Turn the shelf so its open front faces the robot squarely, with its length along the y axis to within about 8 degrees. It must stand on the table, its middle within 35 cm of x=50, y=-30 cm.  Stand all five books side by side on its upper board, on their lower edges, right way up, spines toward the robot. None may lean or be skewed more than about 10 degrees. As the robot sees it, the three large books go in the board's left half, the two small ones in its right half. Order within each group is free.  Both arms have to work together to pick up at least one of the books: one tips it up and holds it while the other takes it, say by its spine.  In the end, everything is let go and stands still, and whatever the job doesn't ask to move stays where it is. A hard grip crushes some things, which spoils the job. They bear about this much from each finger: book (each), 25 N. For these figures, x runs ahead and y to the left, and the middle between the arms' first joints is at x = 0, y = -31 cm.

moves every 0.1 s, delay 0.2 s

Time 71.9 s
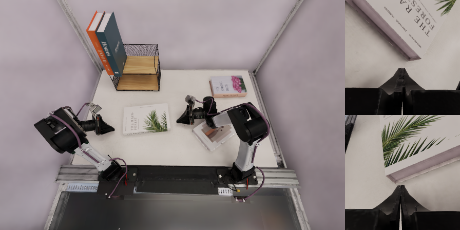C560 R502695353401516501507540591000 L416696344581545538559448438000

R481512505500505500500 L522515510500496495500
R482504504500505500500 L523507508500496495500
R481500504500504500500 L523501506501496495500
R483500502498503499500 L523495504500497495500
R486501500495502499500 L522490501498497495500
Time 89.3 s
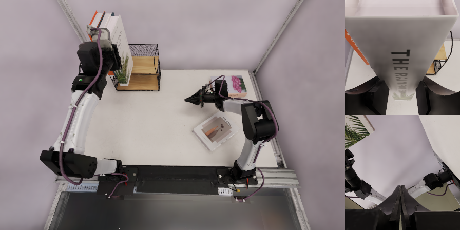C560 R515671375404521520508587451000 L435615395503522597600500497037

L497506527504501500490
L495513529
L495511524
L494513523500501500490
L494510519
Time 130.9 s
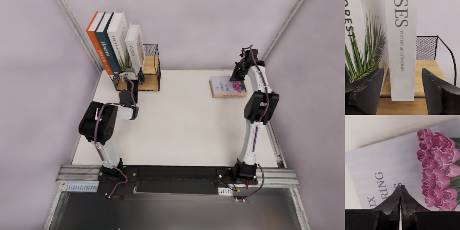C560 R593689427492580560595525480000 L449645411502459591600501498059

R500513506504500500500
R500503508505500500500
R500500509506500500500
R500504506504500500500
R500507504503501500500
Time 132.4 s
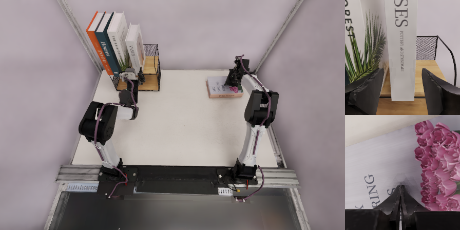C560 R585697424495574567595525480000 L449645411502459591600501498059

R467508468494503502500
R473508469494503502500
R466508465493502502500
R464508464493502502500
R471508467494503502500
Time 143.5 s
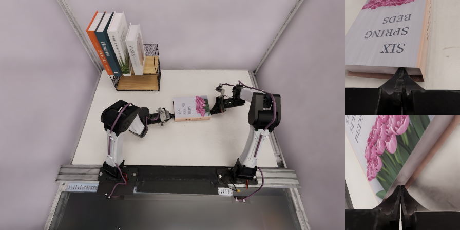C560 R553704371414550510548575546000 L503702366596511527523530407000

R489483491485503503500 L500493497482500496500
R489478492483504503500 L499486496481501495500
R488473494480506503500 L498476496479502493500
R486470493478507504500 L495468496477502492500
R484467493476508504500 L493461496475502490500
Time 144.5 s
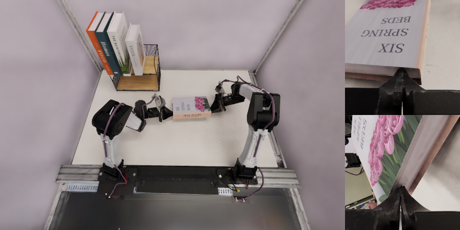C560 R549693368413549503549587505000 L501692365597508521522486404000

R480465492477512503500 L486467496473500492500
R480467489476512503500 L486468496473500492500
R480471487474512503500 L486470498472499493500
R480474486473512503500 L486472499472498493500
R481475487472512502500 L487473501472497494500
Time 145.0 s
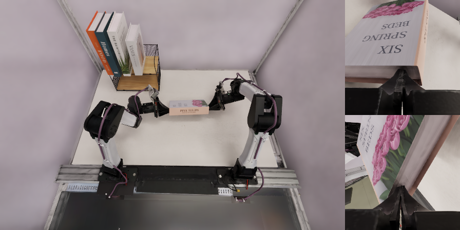C560 R544684367413548503546585476000 L496683365598505520520456412000

R482476487472511502500 L488474503472496494500
R484478489471511501500 L489475506472495495500
R485479490471510501500 L490476509472494495500
R486482493471510501500 L491479512472493496500
R488483497472509500500 L492482514472492496500
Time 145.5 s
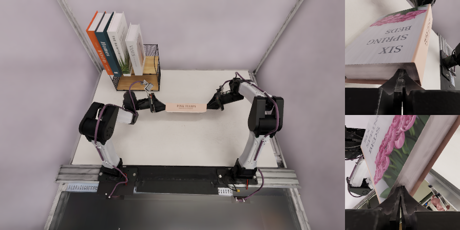C560 R540677365412548501540574446000 L492677367597506522520431431000

R490484503472508500500 L494486517472490497500
R492486508473507499500 L496488520472489497500
R494493513471507499500 L497490523473488498500
R495501514468506498500 L498491526473487499500
R497504515469505498500 L498494527475487500500
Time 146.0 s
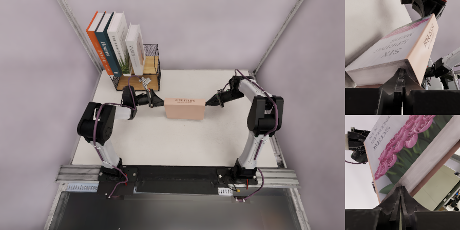C560 R538672367412548497533556424000 L490674373596510527522413457000

R498505516471505497500 L499497526476488500500
R499510517478505496500 L500498525482488500500
R500514519484505495500 L501498524488489499500
R500522514490505494500 L501507516493489498500
R500528509494504493500 L500513509497489498500
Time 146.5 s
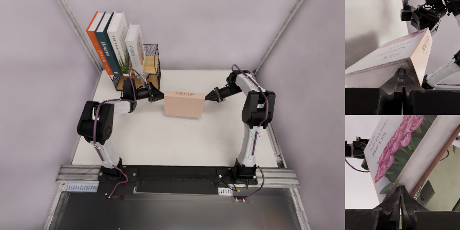C560 R538672375412546490528534410000 L490670383592517536526406479000

R499527501495503494500 L502518499498494499500
R499526495495501495500 L503522490497499500500
R501517494495500496500 L494519489495502500500
R503509495496500497500 L484516489494503500500
R503507496497500497500 L473511493490500500500
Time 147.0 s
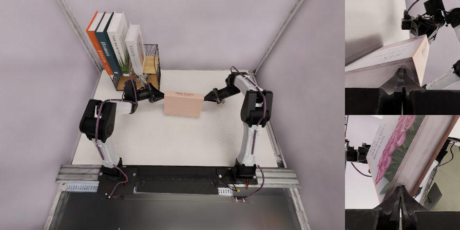C560 R538678377413548490526529408000 L490675386589518542526405485000

R501507496497500497500 L466509496485495499500
R501507496497499497500 L467502501481488499506
R501508496497499497500 L473493502478484498506
R501508496497499497500 L482485501476481498510
R501508496497499497500 L487479503477479498509
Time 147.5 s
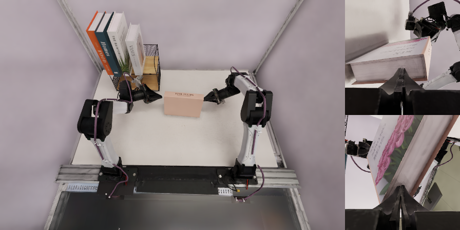C560 R538678377413548490526528408000 L481678387587522544526404497000

R501507496497499497500 L489482506475477498514
R501507496497500497500 L491487508473476499508
R500506497498500498500 L494488511471478499514
R500505498 L497484512472479500509
R500503499 L500479511471482501516
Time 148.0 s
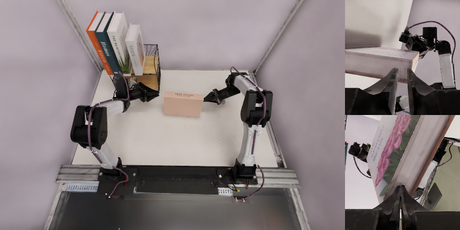C560 R539679377414549489527526407000 L477673389577534554522406528017

R499501501 L502478509470483502510
L505479504468485503517
L507483500467487504510
L510494493464488505516
L511505489461488507510
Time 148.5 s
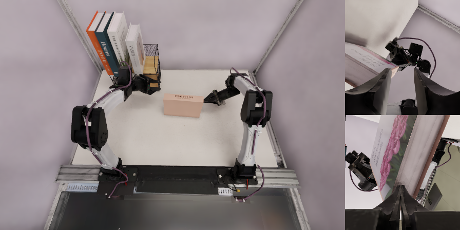C560 R539680376414550488527525407000 L480662396568550554516418555039

L512516482459488508516
L512517477459488509510
L512517472461490510516
L512516469462491510510
L512516469464493510516
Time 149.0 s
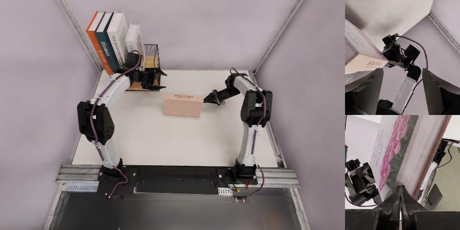C560 R539681376414550489527525407000 L488657395561569539514443581062

L513516469466494510509
L511516470468495510514
L509515472471495510508
L505514473475496509506
L502512476479496509500
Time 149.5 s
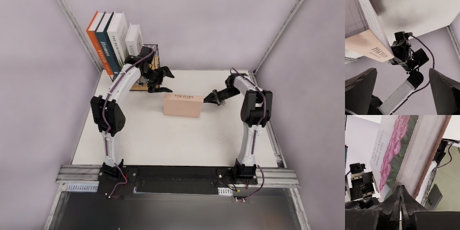C560 R539681376414550489527525407000 L498659390554583516515472595082

L500511478482496508500
L500509482485496507500
L500509483486497506500
L500509485487497506500
L501509486488497506500
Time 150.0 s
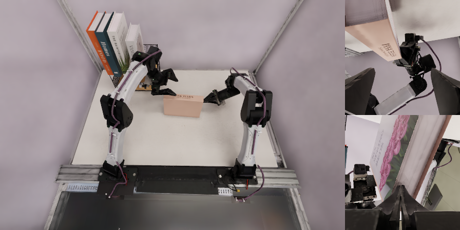C560 R539681376414550489527525407000 L502661385550587503515488598085

L499508486489497506500
L497506487491498505500
L494505488492498505500
L493505490493498504500
L494505491494498504500
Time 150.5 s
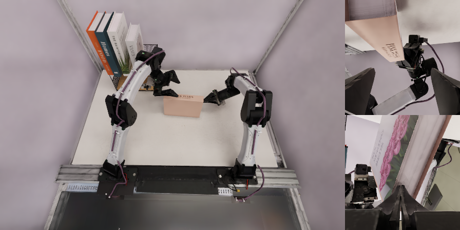C560 R539681376414550489527525407000 L504662384548588498515494599085

L494506492494498504500
L495505493495498504500
L495504495496498503500
L497502498
hold
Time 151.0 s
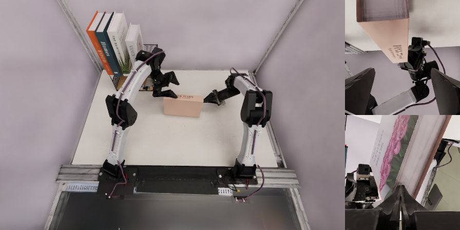C560 R539681376414550489527525407000 L503663382546589494514499599085

hold
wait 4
L496506497497499501500
L492512493494498502500
L492512493494498502500
L493508494495499501500
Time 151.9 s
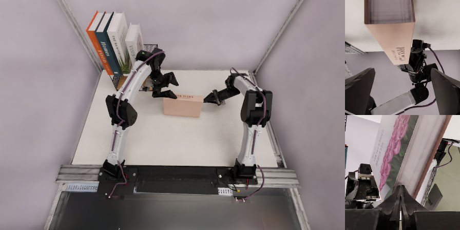C560 R539680376414550489527525407000 L502664381544589492513502599085

L501505503503498498500
L506512509506498496500
L507517507506498497500
L508511505507499496500
L506503498506500497500
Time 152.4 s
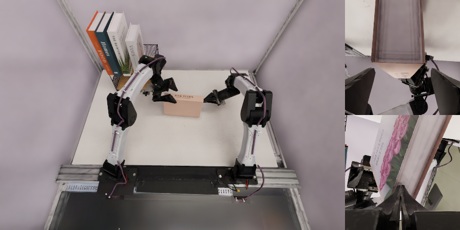C560 R539680376414550489527525407000 L501674380541590486511510599085

L503501491503501498500
L502494492503501498493
L501490494503500498493
L500486497504500498486
L500485497504500498486
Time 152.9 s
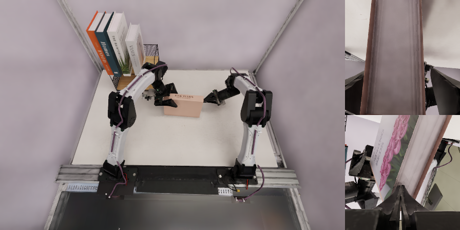C560 R539680376414550489527525407000 L503682379541590486511511599082

L499484496504500498486
L499484496503500498486
L499485497503500498486
L500490499502500498486
L500498499501500499486
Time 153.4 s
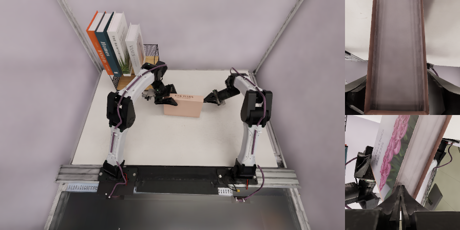C560 R539680376414550489527525407000 L502680379542590488511508599059

L500504499499500500486
L501504499499500500486
L501503500499500500486
L501503500499500500486
L500503501499500500486
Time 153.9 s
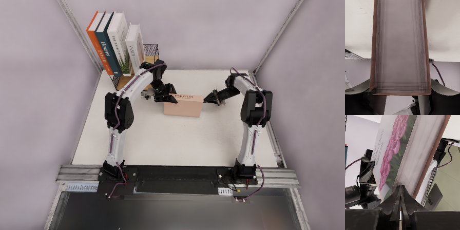C560 R539680376414550489527525407000 L502678378543590489511506599040

L500502501499500500486
L500502500499500500493
L501502500499500500493
R512499493499498499500 L496499495498501503493
R524499486498496499500 L492495490496502505490
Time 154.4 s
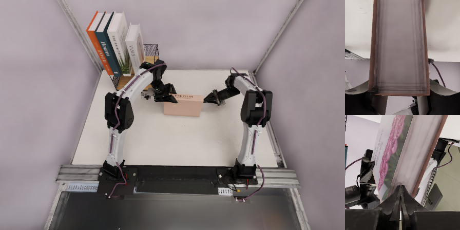C560 R539680376414550489527525407000 L502678378543590489511506599038

R534496492499498499500 L487483491500505508490
R542494503501501499500 L484473494505509511490
R532498507502501498500 L483471499512513512490
R518505504501499497500 L481475499516515513490
R506512498498497497500 L479483497518517515490
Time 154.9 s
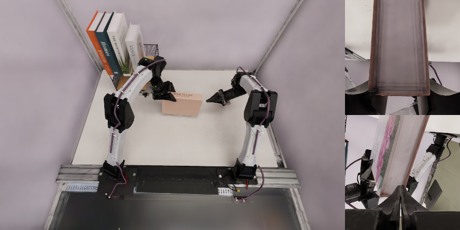C560 R547676375413548490525526407000 L500671378539592492513504599038

R502514498498496497500 L479485498520518515490
R502514499498496497500 L477478498523519515490
R502515500498497497500 L477468499526520514490
R501513500499497497500 L474460497527520514490
R500508499 L472460495527520515490
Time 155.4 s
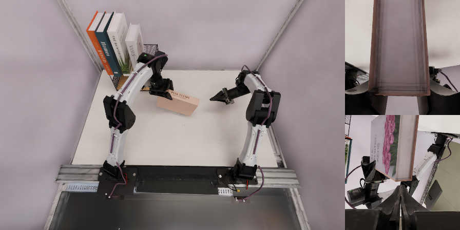C560 R551675376413548491524526407000 L495667378524597503530490595038

L471464495525521516490
L470468496524521518490
L470468499523521519490
L470468500523520520490
L470466501524520520490
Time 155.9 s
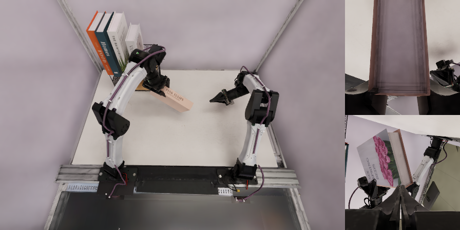C560 R551678375414550489527525407000 L488654375513596524553472580038

L469463501525519520490
L469460502525519520490
L470458505526518520490
L472458507526517520490
L473460508526517521490
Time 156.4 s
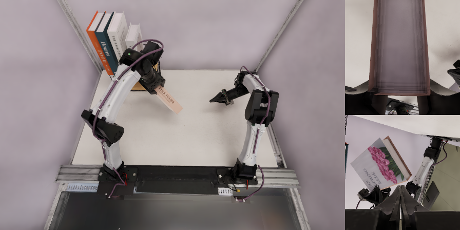C560 R551678375414550488527525407000 L480644372503590544574469559038

L474460509526517521490
L475458510526517520490
L476457511526517520490
L478457511526517519490
L479458511525517519490
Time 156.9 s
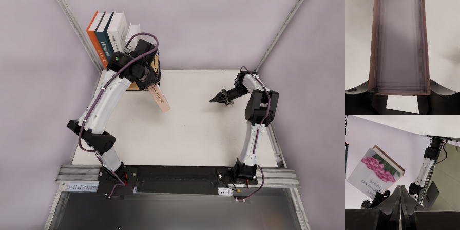C560 R551678375414550488527525407000 L472633371499578563590474534038

L481459510524516518490
L483459512524516517490
L485460514524516516490
L489467514519511512490
L490469517517507509490
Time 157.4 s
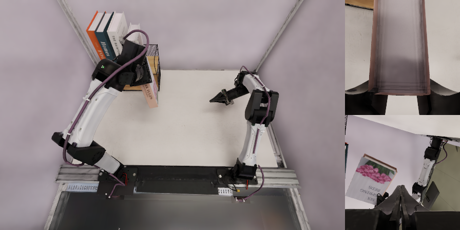C560 R551678375414550488527525407000 L467624370502563577599486509038

L490473520515504507490
L488475521513502506490
L489477519512501504490
L490477517511501503490
L492477516511501502490
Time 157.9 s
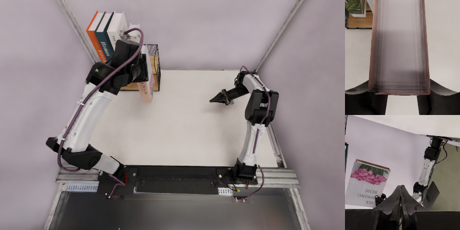C560 R551678375414550488527525407000 L464619373504555583600496498038

L493476516511501502490
L493476516511501502490
L495477514511501501490
L496478513510500500490
L497479511509500500490
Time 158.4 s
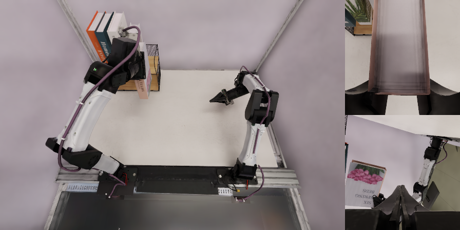C560 R551678375414550488527525407000 L462617375504552585600500496038

L497481510508500499490
L497481510508499499490
L497481510508499499490
L498482509508499499490
L499484507507499499490
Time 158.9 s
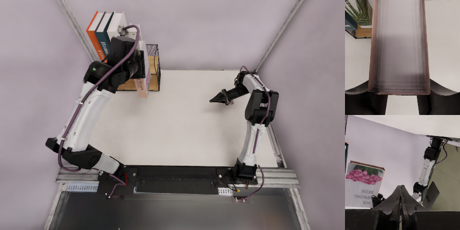C560 R551678375414551488527525407000 L462616376504551586600501495038

L499489504505499499490
L498494502
L497498500
L497499499
L498500498
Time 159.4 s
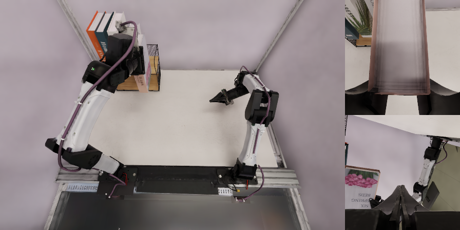C560 R551678375414550489527525407000 L462612379505545589600500495038

L499501498
L499501498
L499501498
L500501498
L500501498
L500501498
L500501498
L500501498
L500501498
L500502499
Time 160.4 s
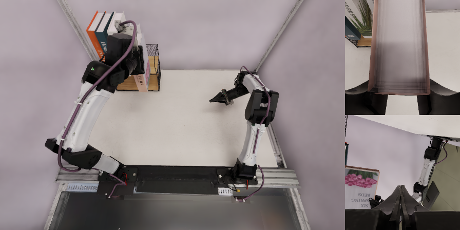C560 R551678375414550489527525407000 L461611379504544590600500496038

L500503499
L500503499
L502501511500501502490
L503499522501502504490
L505500535501503503490
L507504546500503502490
L510510553500503501490
L511511556501504500490
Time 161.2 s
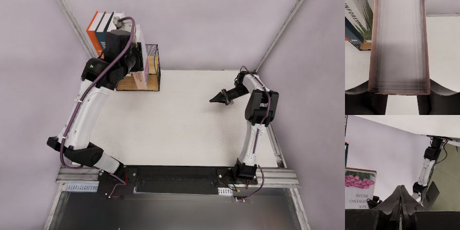C560 R551678375414550489527525407000 L460609383503543590600501497038

L511506542502504500490
L510507541503504499490
L509509542504504499490
L508506536504503499490
L508513540503502500490
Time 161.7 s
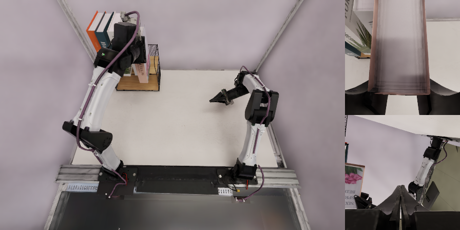C560 R551678375414550489527525407000 L461614397502545589600502497038

L509517542
L509517546502502500490
L509519548
L508515537
L509514531
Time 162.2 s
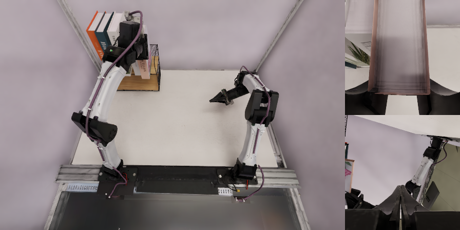C560 R551678375414550489527525407000 L462620409501544590600502498038

L508511527501503500490
L508507526502502500490
L507510526
L507514522
L506513520501502500490
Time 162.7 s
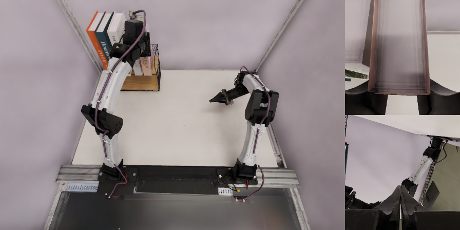C560 R551678375414550489527525407000 L463623418501544590600502498038

L506510519
L505509517
L505511515
L505515513500502500490
L504516511499502501490
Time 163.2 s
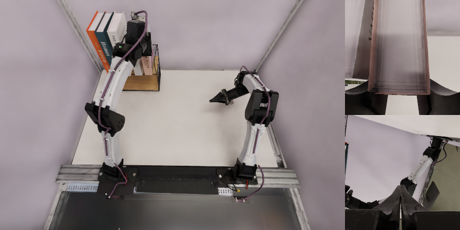C560 R551678375414550489527525407000 L464626421501544590600502499038

L503517509
L503515509
L503514509
L503512508
L503512508
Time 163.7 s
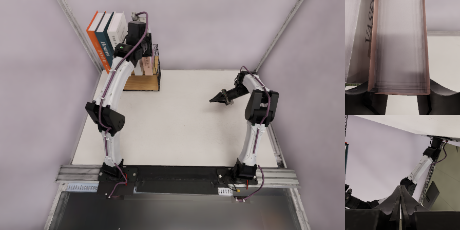C560 R551678375414550489527525407000 L464627422501544590600502499038

L503512508
L503511508
L503508506
L503507505
L502505503
